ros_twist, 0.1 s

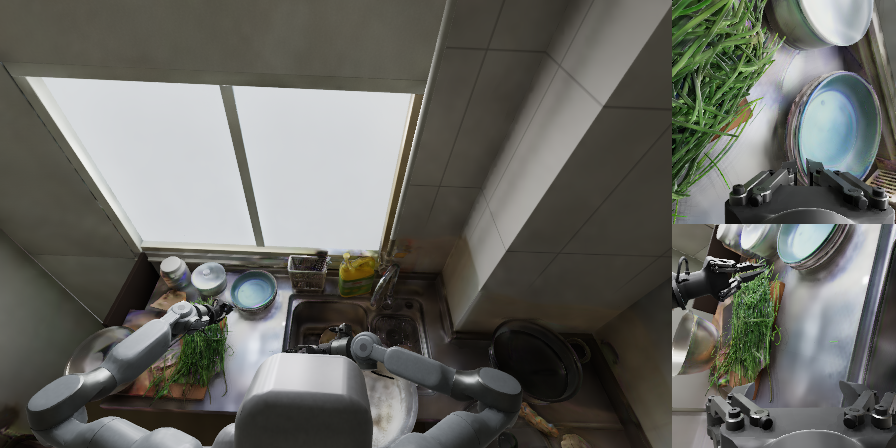R 377 63 400, 15 79 -59, 27 -61 -75, 89. L 574 334 334, 56 -25 -79, 71 -36 61, 12. Camera -58 -62 1542, 68 0 -73, 3 -100 3

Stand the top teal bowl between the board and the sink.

right_twist: {linear: {x: -0.001, y: -0.107, z: 0.031}, angular: {x: -0.15, y: -0.07, z: 0.05}}
right_gripper: {position: 0.089}
left_twist: {linear: {x: 0.058, y: -0.015, z: -0.072}, angular: {x: -0.03, y: -0.01, z: 0.07}}
left_gripper: {position: 0.011}
